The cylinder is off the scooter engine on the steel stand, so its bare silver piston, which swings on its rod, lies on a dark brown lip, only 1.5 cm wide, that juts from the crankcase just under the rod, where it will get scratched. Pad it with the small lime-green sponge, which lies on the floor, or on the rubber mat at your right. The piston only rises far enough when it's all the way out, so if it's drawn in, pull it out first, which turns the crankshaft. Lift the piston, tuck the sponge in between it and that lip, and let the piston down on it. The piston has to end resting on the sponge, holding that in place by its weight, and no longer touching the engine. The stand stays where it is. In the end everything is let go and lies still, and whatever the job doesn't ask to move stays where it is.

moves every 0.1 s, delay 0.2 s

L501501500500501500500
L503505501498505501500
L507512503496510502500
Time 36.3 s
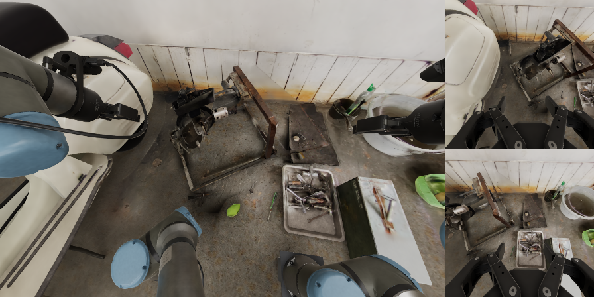C560 R591585307505587549599501487087 L421589329505589546599500489087

L512519505494516504500
L516524505493522505500
L520530505491527506500
L524535505489531507500
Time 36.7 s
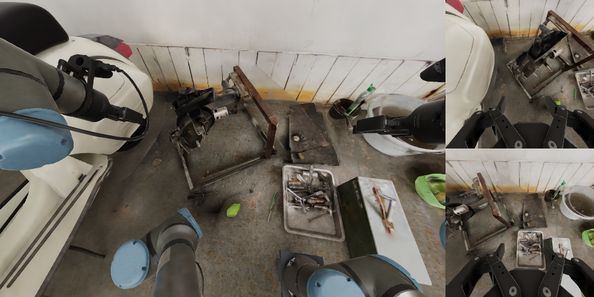C560 R591585307505587549599501487087 L424595330509592539596503471087

L529539504489535507500
L532542502488539507500
L535545499488543506500
L538548496486546506500
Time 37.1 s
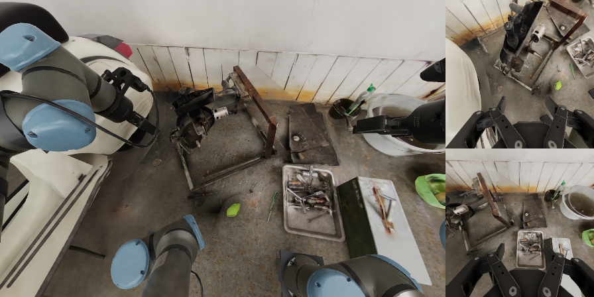C560 R591585307505587549599501487087 L433606331513596523579504439087

L539549493487548506500
L540549490486548506500
L540548487486549505500
L539547484485549504500
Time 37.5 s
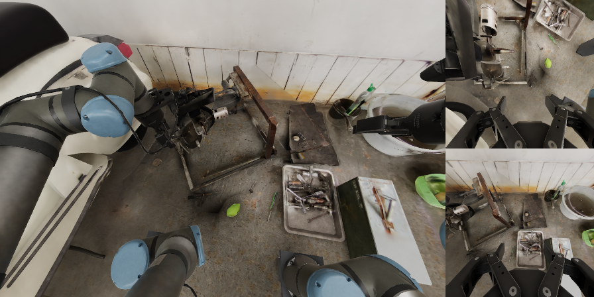C560 R591585307505587549599501487087 L446624330512599499532495405087

L537546481485549502500
L535543479485547502500
L532541477485544501500
L528537477486541501500
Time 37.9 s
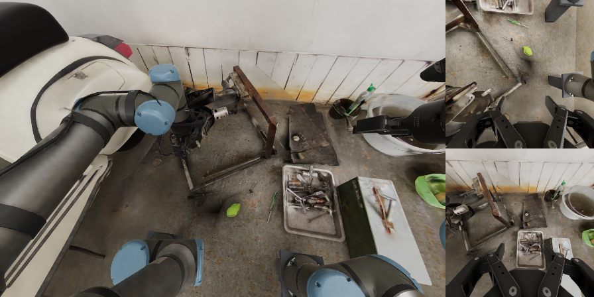C560 R591585307505587549599501487087 L460641324500597476472477407087

L524534478487538500500
L521530479488534501500
L517525481489529501500
L513520484491523501500
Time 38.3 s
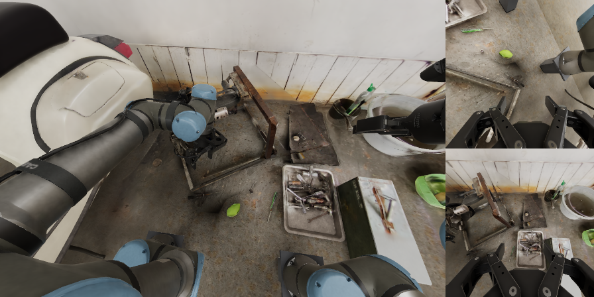C560 R591585307505587549599501487087 L470654315483592464431463438087

L509514488493517500500
L506509493495510500500
L503504497498504500500
hold
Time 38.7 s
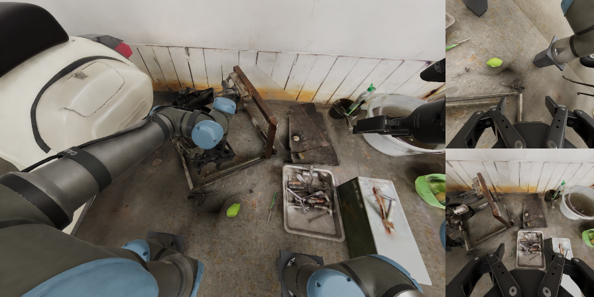C560 R591585307505587549599501487087 L475661310472588461417457463087

hold
hold
hold
L502502500499502500500
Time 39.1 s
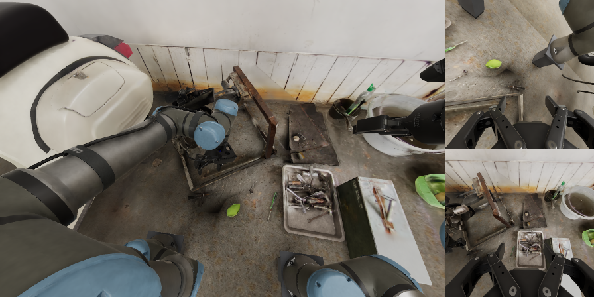C560 R591585307505587549599501487087 L475662310471587460417456466087

L508509501496507499500
L518519501491515497500
L527531500487522496500
L535541497483528495500
L540551493480531495500
L543559488477534494500
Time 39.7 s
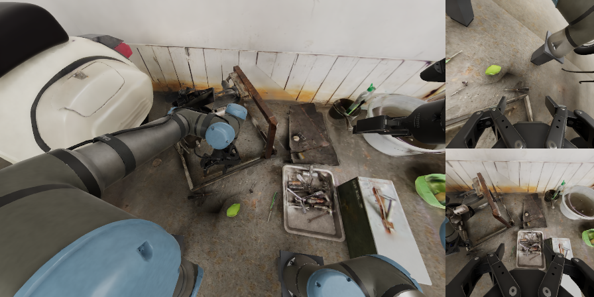C560 R591585307505587549599501487087 L482669310465583457411457488087

L543565481475535494500
L542569474474535493500
L538571469474533494500
L532569466475530495500
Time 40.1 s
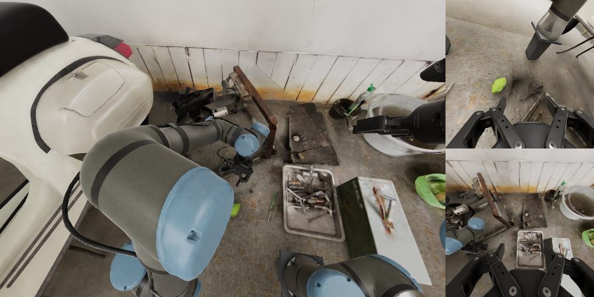C560 R591585307505587549599501487087 L497690305451573452413467538087

L524564466477527496500
L517554468480522497500
L512543474484517497500
L507527483490510498500
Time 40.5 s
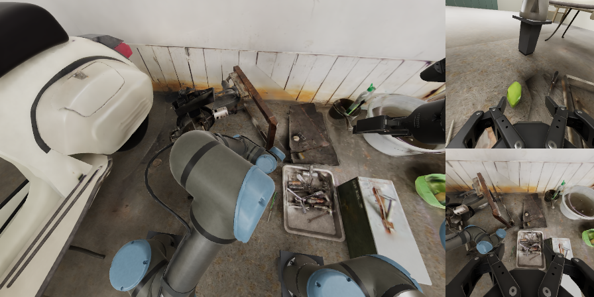C560 R591585307505587549599501487087 L508714293437561452433490574087

L503512492496504499500
L500503498
hold
hold
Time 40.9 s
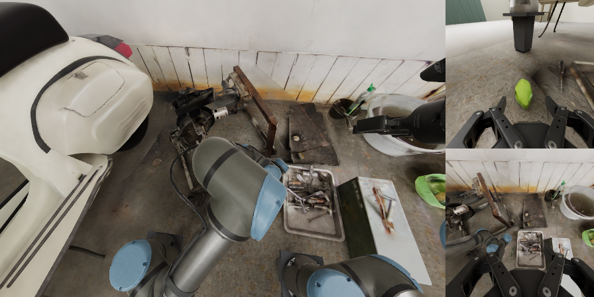C560 R591585307505587549599501487087 L511723287433557453443500582087

hold
L498505498
L496509497
L494512496500498500500
L494511496
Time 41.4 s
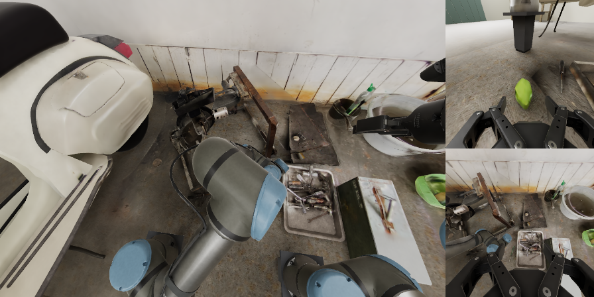C560 R591585307505587549599501487087 L510724287433558453443500582087

L495510496
L496508496499499500500
L496507497
L496506498
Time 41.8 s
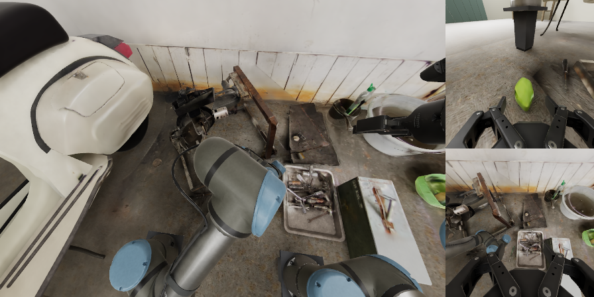C560 R591585307505587549599501487087 L509728286434558452441500581087

L497506498500499500500
L497506498
L497506498
L497505498
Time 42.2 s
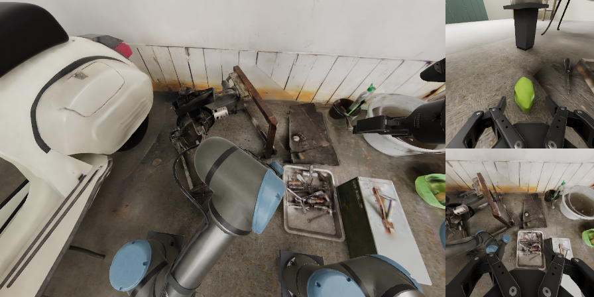C560 R591585307505587549599501487087 L507730285434557451440500580087

L497505498500499501500
L498504498
L498504498
L499503499
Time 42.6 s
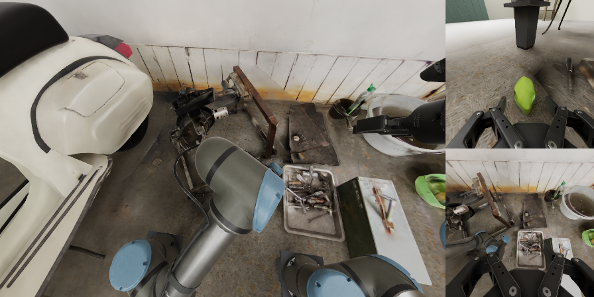C560 R591585307505587549599501487087 L507732284434557451440500580087

L498503499
L498503499
L498503499500499500500
L498503499
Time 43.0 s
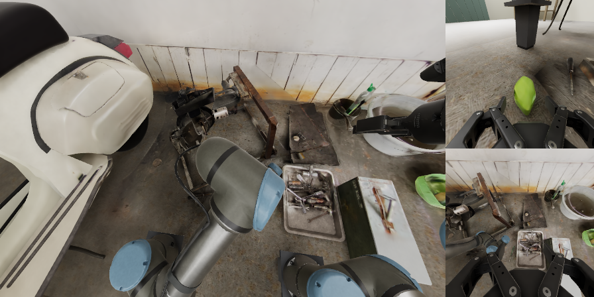C560 R591585307505587549599501487087 L506733284434557451439499580087

L498503499
L498503498
L499503499
L499503499
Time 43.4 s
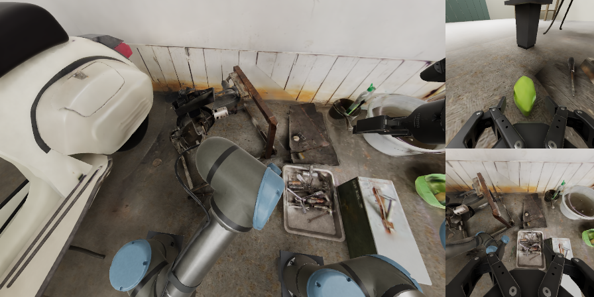C560 R591585307505587549599501487087 L506733284435557450439499579087

L499503499
L498503499500499500500
L498503499
L499502499500499500460
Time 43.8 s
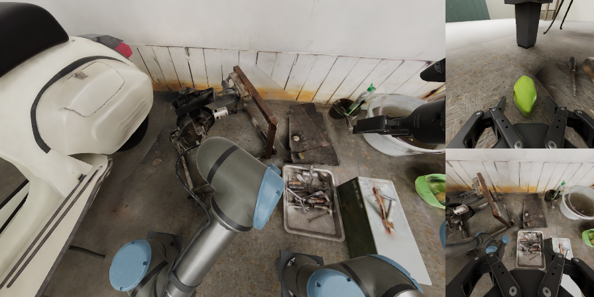C560 R591585307505587549599501487087 L505734283435557450439499579087

L500501499499500500460
L500500499500500500460
L500500500500500500460
L500501500500500500460
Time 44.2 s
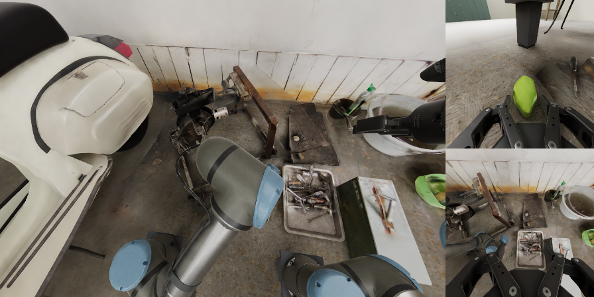C560 R591585307505587549599501487087 L505735283435557449438500579061

L500500501500500500460
L500500500500500500460
L500500500500500500460
L500500500500500500460
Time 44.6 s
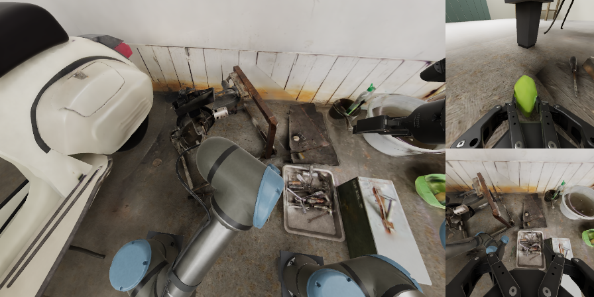C560 R591585307505587549599501487087 L505735283435557450438500579042

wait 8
L500494500
L500488500
L500483500
L500483500
L500483500
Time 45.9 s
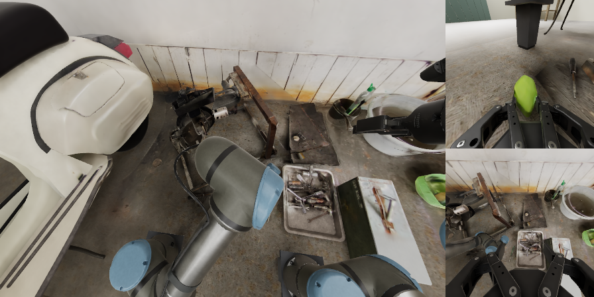C560 R591585307505587549599501487087 L505732283435557449438500579042

L500482500
L500482500
L500482500
L500489500
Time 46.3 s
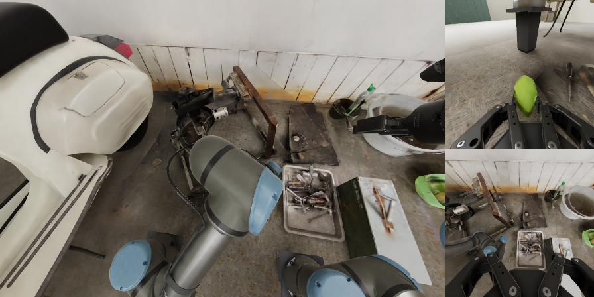C560 R591585307505587549599501487087 L505726283435557449438500579042

L500495500
hold
hold
L501500501500501499490
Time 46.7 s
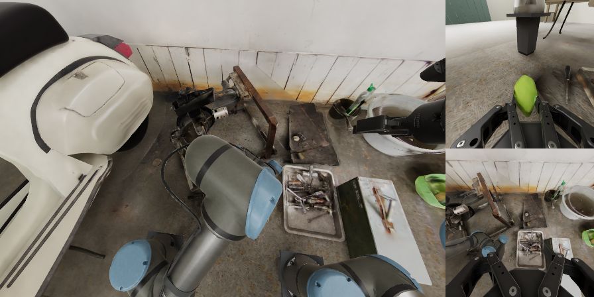C560 R591585307505587549599501487087 L505723283435557450438500579042

L501500504499504496490
L502500507498509491490
L502500510497514487490
L503499513497518484490
L504498516497522482490
L505496518497525481490
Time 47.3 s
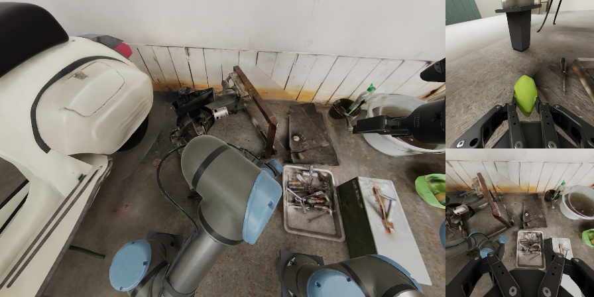C560 R591585307505587549599501487087 L505723286437563456449508585042

L506494519497528481490
L507492519497529483490
L507490519498530484490
L507488518499529486490
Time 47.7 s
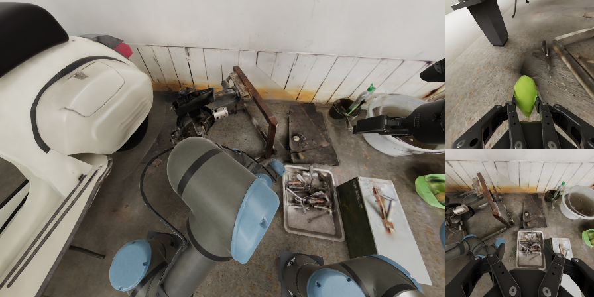C560 R591585307505587549599501487087 L507722292442576473481520596042

L506487517500527488490
L506487515500524491490
L505489512500521493490
L504491509500516495490
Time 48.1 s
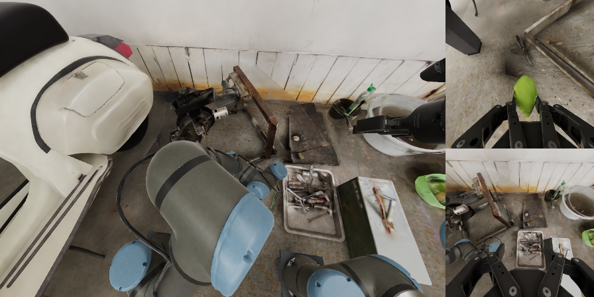C560 R591585307505587549599501487087 L510717298449586491520522596042

L502494505500510497490
L501497503500504498490
hold
hold
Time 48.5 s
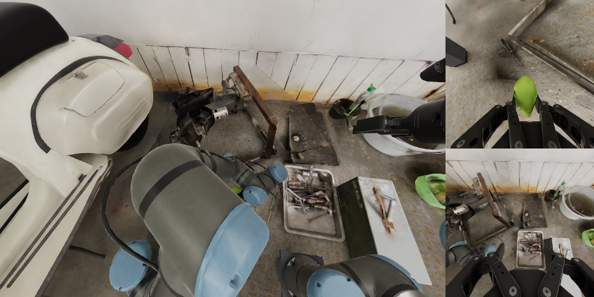C560 R591585307505587549599501487087 L511715302454589500538520590042

hold
hold
L501499504501502500490
L503496516504506500490
L506491533509513499490
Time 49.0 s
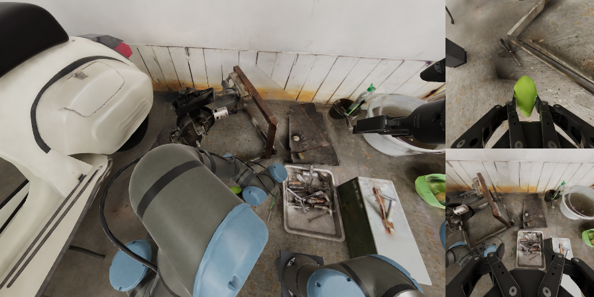C560 R591585307505587549599501487087 L511714302454589500539520590042

L509484550513518499490
L510475562517523501490
L511463570520525504490
L510450573523525507490
